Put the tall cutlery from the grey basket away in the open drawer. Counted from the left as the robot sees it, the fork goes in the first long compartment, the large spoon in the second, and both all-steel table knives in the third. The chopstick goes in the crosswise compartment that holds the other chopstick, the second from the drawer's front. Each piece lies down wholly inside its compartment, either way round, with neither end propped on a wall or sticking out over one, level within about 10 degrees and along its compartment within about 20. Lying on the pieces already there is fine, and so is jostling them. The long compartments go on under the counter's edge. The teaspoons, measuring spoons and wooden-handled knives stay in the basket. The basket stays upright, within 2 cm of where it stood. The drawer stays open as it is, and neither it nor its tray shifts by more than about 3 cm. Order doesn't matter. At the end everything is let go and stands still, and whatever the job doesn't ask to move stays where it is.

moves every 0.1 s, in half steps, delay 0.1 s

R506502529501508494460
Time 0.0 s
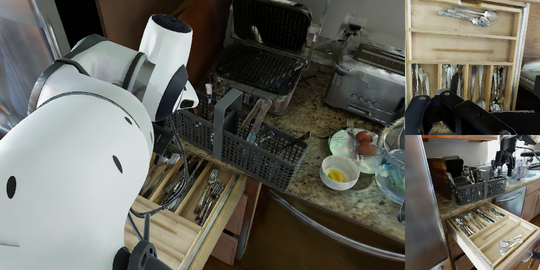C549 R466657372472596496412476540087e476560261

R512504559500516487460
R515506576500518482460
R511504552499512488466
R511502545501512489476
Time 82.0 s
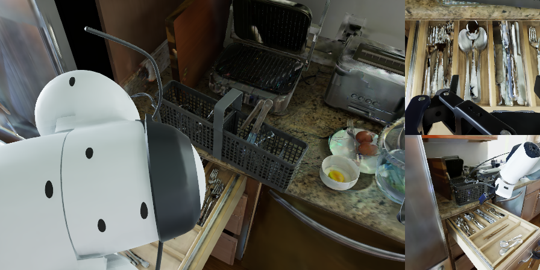C549 R462695396529579554588500453088e476562290

R497502505
hold
hold
hold
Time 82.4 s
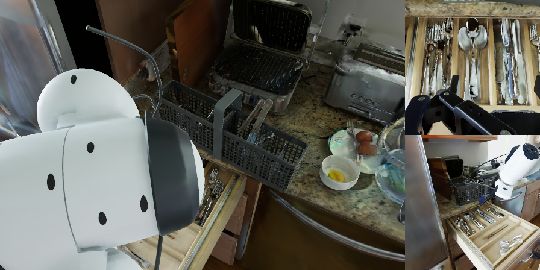C549 R461696396529579554588500453088e476562291

hold
hold
hold
hold
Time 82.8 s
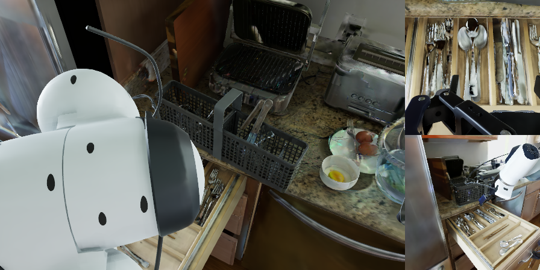C549 R461696396529579554588500453088e476562291

hold
hold
hold
hold
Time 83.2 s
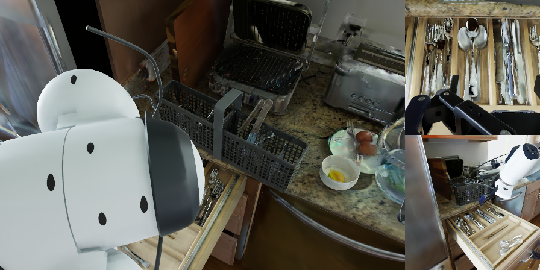C549 R461696396529579554588500453088e476562291

hold
hold
hold
hold
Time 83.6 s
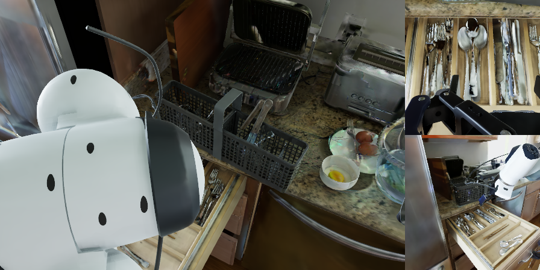C549 R461696396529579554588500453088e476562291

done
